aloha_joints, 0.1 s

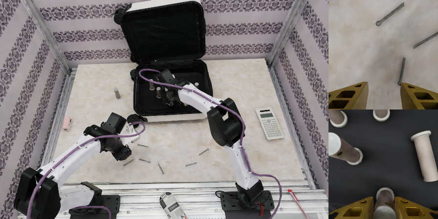R joints 34 129 107 -39 11 20, 469 -17 75, 49 10 -86, 20 -98 0, 20. L joints -25 69 43 -50 4 23, 200 189 82, 18 -15 -97, -78 -63 -5, 31. Camera -174 -15 977, 54 3 -84, -2 -100 -4
[-0.435, 1.204, 0.759, -0.878, 0.065, 0.408, 0.33, 0.592, 2.257, 1.867, -0.676, 0.198, 0.342, 0.21]

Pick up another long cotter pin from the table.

[-0.479, 1.156, 0.729, -0.937, 0.091, 0.435, 0.33, 0.592, 2.257, 1.867, -0.676, 0.198, 0.342, 0.00]
